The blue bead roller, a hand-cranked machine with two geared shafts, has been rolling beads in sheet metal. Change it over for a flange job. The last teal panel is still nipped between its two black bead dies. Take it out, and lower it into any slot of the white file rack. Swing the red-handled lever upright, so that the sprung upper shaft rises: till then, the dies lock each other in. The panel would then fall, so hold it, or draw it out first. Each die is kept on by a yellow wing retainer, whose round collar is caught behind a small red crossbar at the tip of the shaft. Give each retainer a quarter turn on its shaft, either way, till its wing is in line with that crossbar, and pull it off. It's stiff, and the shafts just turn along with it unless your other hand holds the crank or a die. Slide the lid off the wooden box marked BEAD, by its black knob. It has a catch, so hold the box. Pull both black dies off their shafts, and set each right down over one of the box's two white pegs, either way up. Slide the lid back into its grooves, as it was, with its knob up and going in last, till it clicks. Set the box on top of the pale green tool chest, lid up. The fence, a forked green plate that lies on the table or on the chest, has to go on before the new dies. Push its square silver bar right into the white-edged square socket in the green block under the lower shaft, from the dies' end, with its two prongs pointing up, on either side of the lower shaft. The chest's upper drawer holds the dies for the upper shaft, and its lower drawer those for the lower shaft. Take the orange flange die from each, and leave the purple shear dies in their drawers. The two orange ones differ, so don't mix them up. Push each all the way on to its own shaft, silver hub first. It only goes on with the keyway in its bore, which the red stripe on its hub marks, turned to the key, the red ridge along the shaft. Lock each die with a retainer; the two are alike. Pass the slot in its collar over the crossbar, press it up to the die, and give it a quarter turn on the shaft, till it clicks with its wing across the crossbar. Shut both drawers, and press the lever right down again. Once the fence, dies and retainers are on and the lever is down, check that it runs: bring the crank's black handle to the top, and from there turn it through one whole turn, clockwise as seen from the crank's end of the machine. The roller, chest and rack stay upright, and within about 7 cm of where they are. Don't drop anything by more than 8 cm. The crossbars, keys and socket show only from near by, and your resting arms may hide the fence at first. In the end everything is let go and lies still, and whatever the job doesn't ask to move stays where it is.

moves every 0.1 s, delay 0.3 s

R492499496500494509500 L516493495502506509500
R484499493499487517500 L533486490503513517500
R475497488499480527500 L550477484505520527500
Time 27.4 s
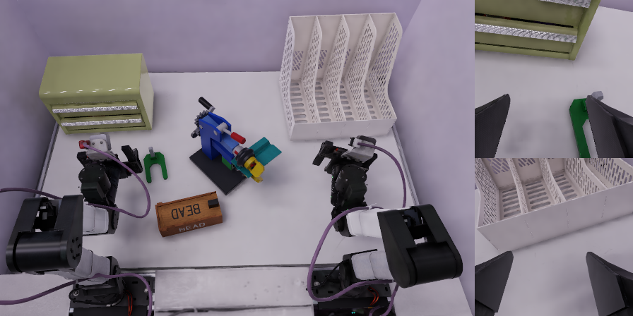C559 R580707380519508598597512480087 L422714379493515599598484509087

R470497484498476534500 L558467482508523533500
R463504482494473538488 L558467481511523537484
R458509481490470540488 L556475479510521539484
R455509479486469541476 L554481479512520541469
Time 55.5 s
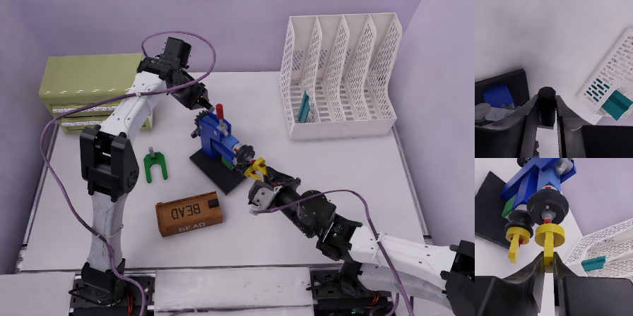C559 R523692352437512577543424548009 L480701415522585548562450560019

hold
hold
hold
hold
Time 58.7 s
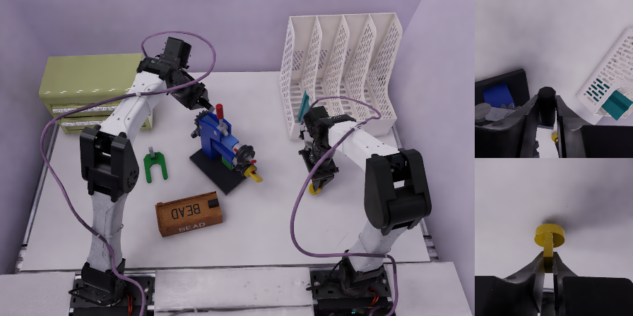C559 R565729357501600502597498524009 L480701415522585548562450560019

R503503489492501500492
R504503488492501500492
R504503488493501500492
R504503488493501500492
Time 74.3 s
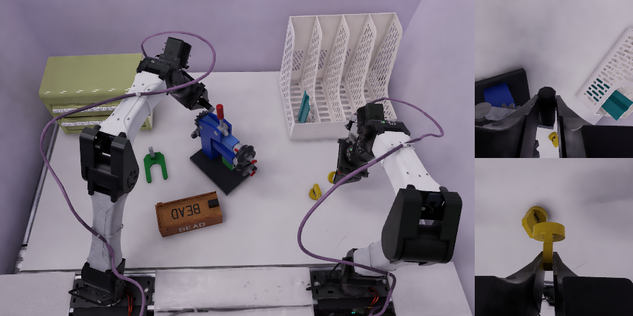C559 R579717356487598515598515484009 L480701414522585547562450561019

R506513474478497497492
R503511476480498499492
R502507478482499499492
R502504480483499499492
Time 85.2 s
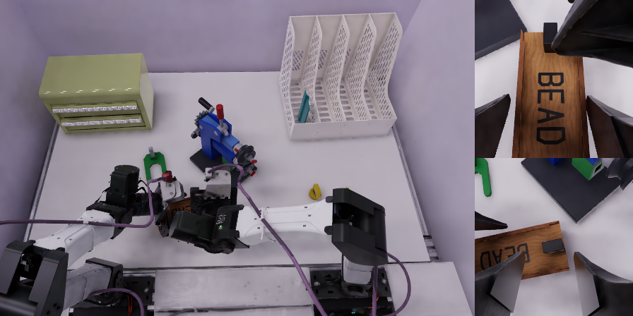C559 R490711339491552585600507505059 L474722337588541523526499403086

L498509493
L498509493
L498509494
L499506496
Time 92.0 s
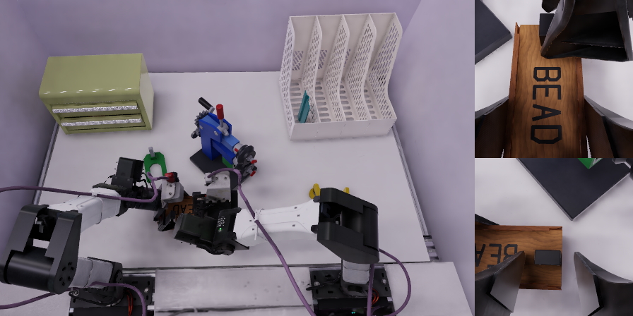C559 R492720340493553584600501507059 L475725337591541505506500400075

R500499500500500500484
R500499500500500500484
R500499500500500500488
hold
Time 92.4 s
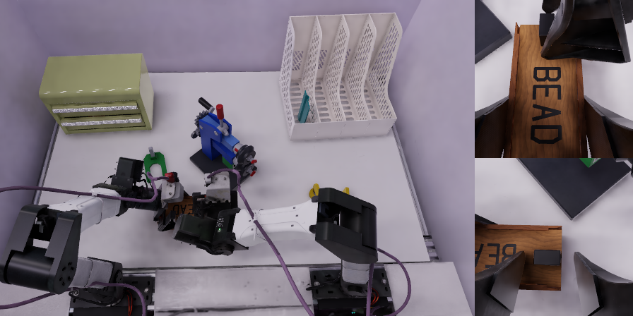C559 R492720340494553584600501507057 L475725337591541505506500400075

hold
hold
R500499500500500500482
R500499500500500500482
R500499500500500500487
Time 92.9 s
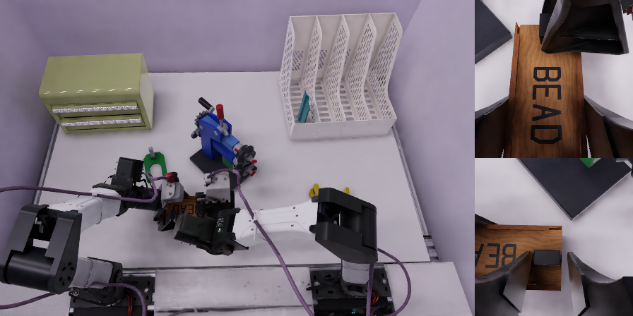C559 R492720340494553584600501507043 L475725337591541505506500400075

hold
hold
hold
R502499500500501499481
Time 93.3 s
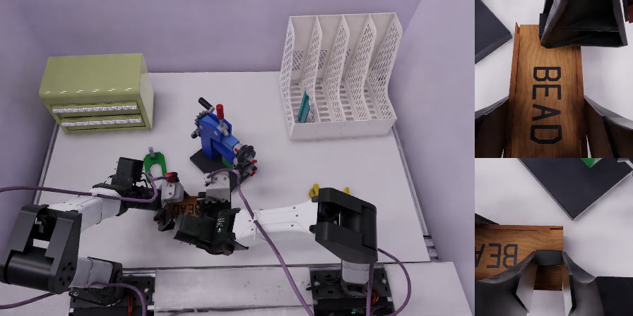C559 R492720340493553584600502507028 L475725337591541505506500400075

R501499500500501499481
R501499500500501499481
hold
hold
hold
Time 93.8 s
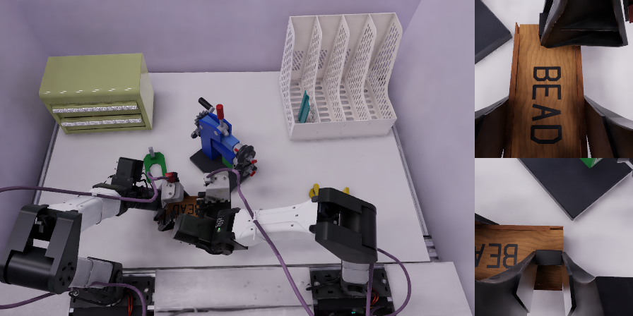C559 R492720340494553584600501507028 L475725337591541505506500400075

hold
hold
hold
hold
R502500500
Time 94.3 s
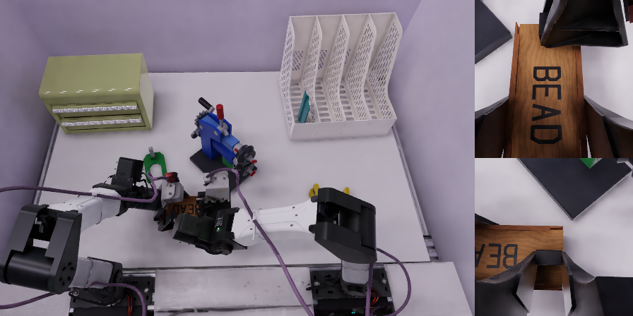C559 R492720340494553584600501507028 L475725337591541505506500400075

R504500500
R509500501
R514500501
R520501501
R524499501
R532499502
R539500503500500497490
R547500503499500495490 L498502500
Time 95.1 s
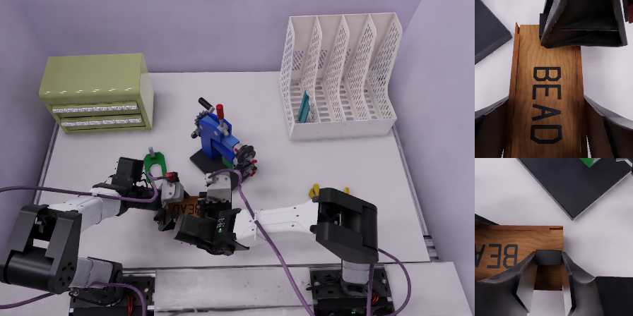C559 R492720340493553585600504506028 L475725337591541505505500400075

R544500503499499497490 L498502500
R538499503 L498502500
R537500503 L498502500
R534500503 L498502499
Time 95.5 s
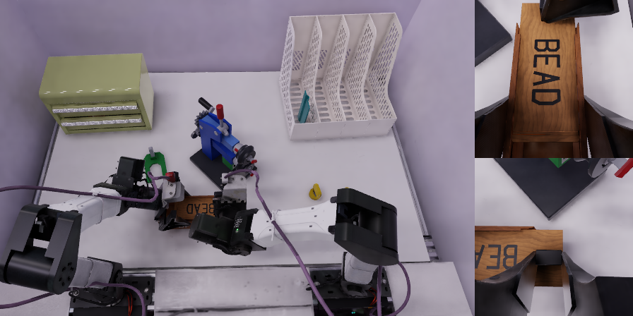C559 R503720340495552585600502504028 L475724337591541504505500400075

R533500503499497500490 L499501499
R532500503499497501490
R531500503499497501490
R530500503500497501490
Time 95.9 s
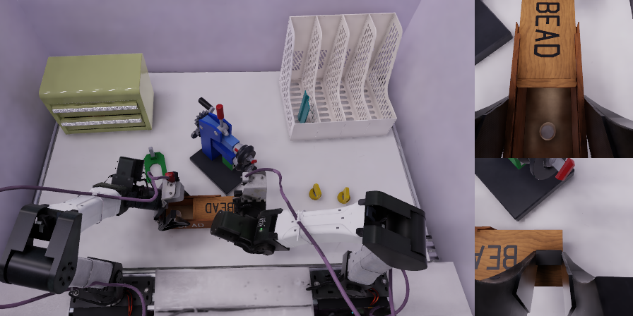C559 R515720341497552585600500504028 L475725337591541505506500400075

R530499503500496501490
R529498503500496502490
R529497504500496502490
R525496503500496502490
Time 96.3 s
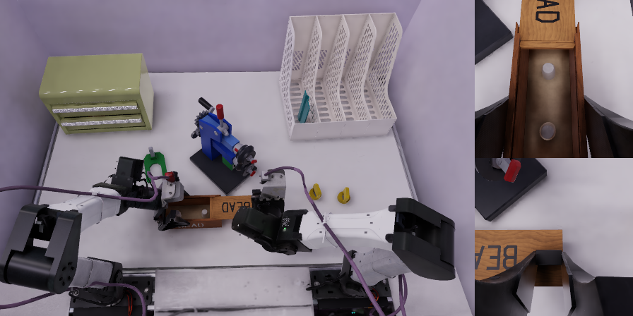C559 R527720342497553585600499503028 L475725337591541505506500400075

R520496502499495503490
R511497501499495503490
R505500500499495502490
R498503498499494501490
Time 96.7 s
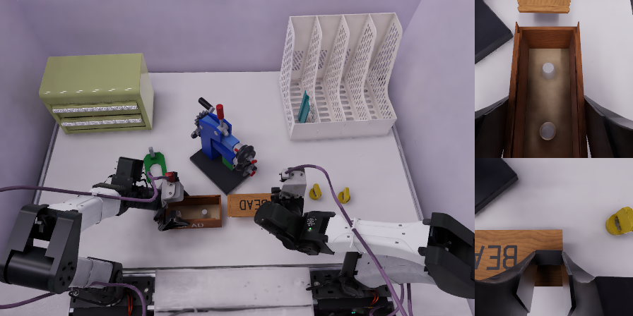C559 R539719343499552585600499502028 L475725337591541505506500400075

R496505498498495501490
R495504499499495502490
R494502499499496503490
R494501499499496503490
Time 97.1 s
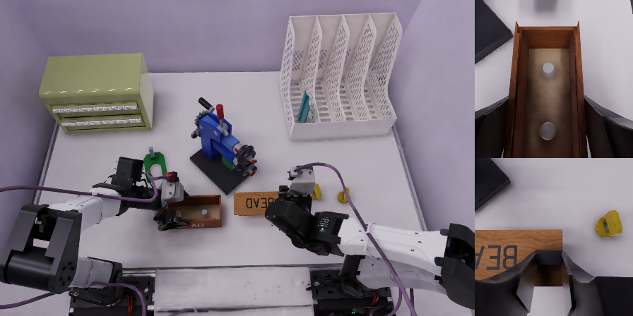C559 R542718343498552585600499503028 L475725337591541505506500400075

R493501500499496504490
R494500500500497504490
R494499501500498503490
R494498501501499503490
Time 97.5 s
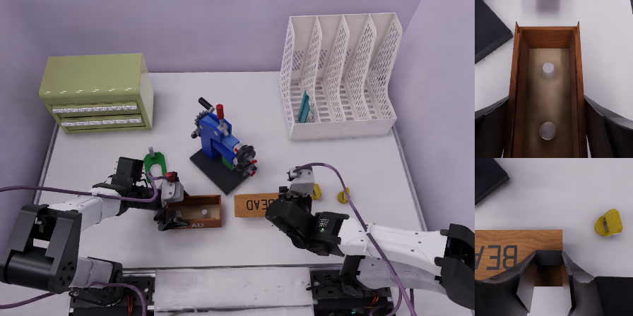C559 R542718343497553585600498504028 L475725337591541505506500400075

R495497501
R497498501
hold
hold
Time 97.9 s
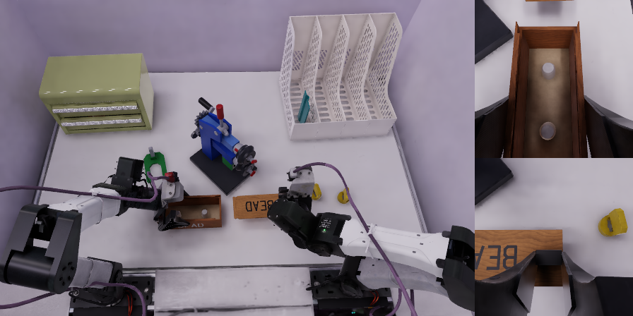C559 R541719343495553584600500506028 L475725337591541505506500400075

hold
hold
R496508503503500506490 L500500500500500500514
R491515505507501513490 L500500500500500500506
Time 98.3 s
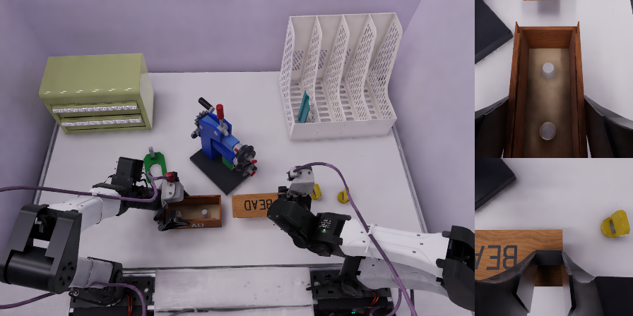C559 R541718343494553585600501506028 L475725337591541505506500400075

R492523504506501511490 L500500500500500500512
R491523504504501508490 L502496502
R492516505502501504490 L502490503504500498505
R495513503501501501490 L502484504507501498500
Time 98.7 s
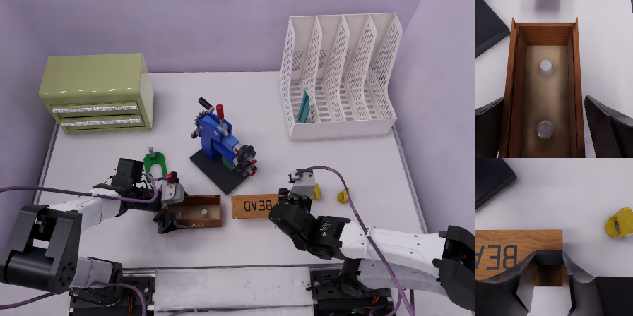C559 R541723343492551586600505507028 L474726337590543505506499400083

R499511501500501498490 L502471506513501496500
R502511500499501496490 L503461507518501495500
R503510499498501496490 L503455508522501494500
R504509499498501496490 L504454508523501494500
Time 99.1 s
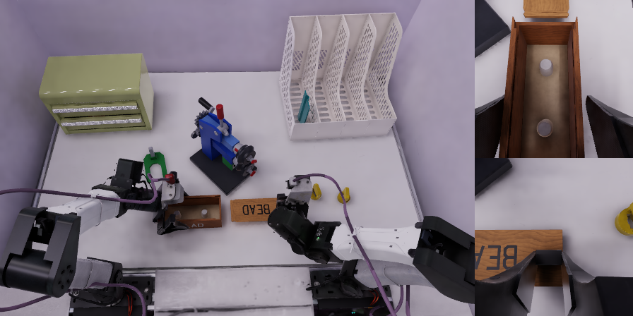C559 R540729344492551586600506507028 L474725336590543506507501400086

R503505499 L498459507519499495500
R502503500 L494462507516498496500
L473472508505491499500
L453478509496484501500
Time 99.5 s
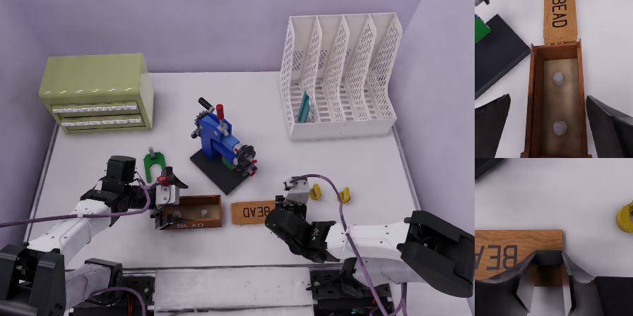C559 R541732343494553585600502506028 L474713338592538515507520402086

L435484510488478502500
L428485505483477502500
L431489499481478501500
L436492495480480501500
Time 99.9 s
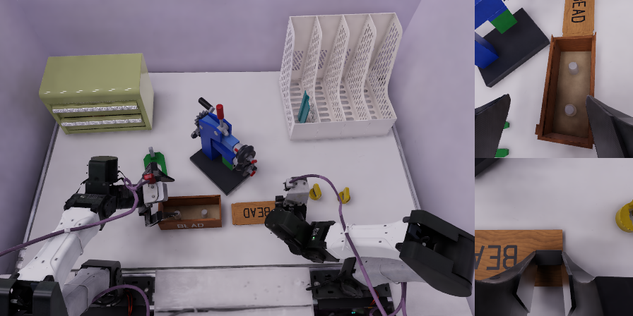C559 R541733343494553585600501506028 L464708341587539529522523405086

L455494493485487500500
L470493495491492501500
L487492498497498501500
L494491501
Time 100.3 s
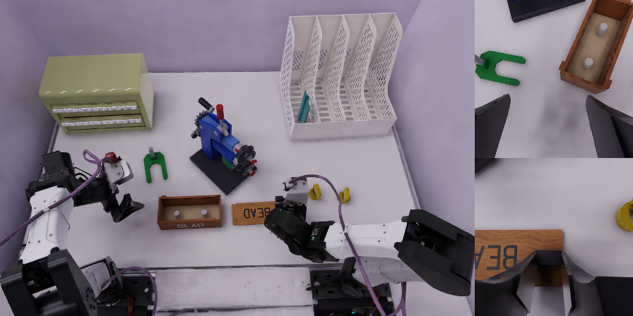C559 R541733343494553584600501506028 L440707343575549544549504413086

L496490504503501501500
L496490507504501501500
L496489509505500501500
L495489509505500500500
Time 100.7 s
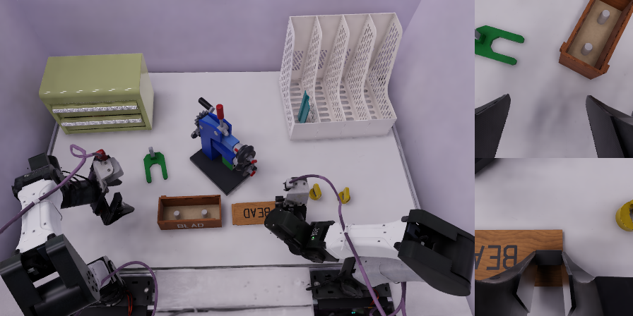C559 R541733343494553584600501506028 L436707341573554543553497415086

L496490509505500500500
L498494506504500500500
L501497503
L502497502
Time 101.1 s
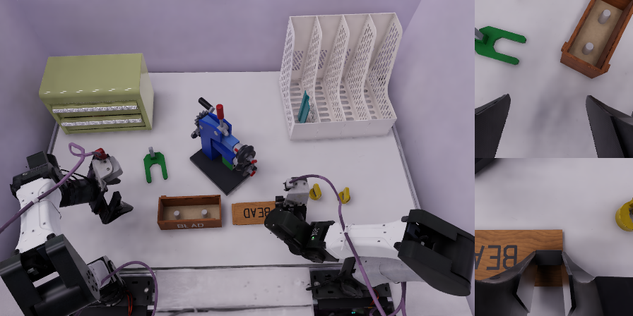C559 R541733343495553584600501506028 L435706342572554544553499415086

L502497501
L502498501
L502498501
L502498501
hold
